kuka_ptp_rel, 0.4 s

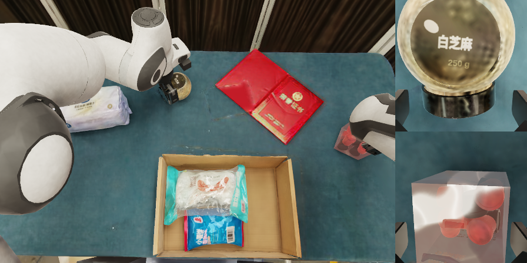R joints -13 8 -14 -143 9 163 35, 458 -500 121, 19 -9 -98, -88 42 -21, 85. L joints 1 31 -14 -114 12 144 -12, 592 114 58, 0 0 -100, -80 -59 0, 85. Camera 160 -12 849, 35 1 -94, 5 -100 0

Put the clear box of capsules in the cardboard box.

R: PTP_REL {A1 0.15, A2 3.91, A3 -0.47, A4 7.01, A5 -1.41, A6 -11.53, A7 1.29}
L: PTP_REL {A1 -0.43, A2 1.46, A3 0.57, A4 0.35, A5 0.29, A6 1.13, A7 -0.15}
